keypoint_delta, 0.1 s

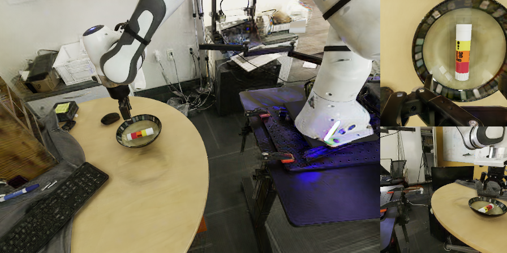R -303 525 619, 0 100 2, 28 2 -96, 88. Camera 654, -7 70 71, 99 10 0

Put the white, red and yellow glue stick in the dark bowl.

R514469495502502496502498496
